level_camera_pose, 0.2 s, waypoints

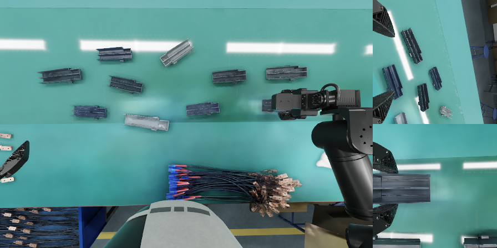R 382 688 38, 0 100 0, 0 0 100, 53. L -471 501 -48, 29 60 75, 93 2 -38, 92. Camera 725, 2 100 -5, 100 -2 0
R595672259500600500500500600053 L382625238529560575593502462092

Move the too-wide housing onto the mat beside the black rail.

R596672259500600500500500600012
